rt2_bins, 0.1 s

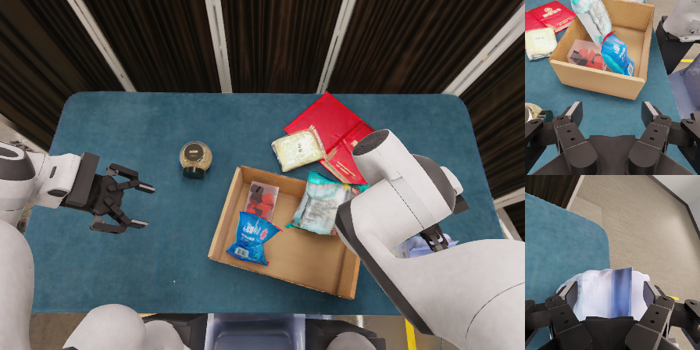R 268 -399 215, -42 -66 -62, -83 0 56, 72. L 316 251 241, -2 -71 -70, -100 -1 5, 68. Camera 161 -11 872, 36 1 -93, 6 -100 1

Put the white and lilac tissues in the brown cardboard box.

0 128 130 129 125 128 128 119 128 128 128 128 128 128 52
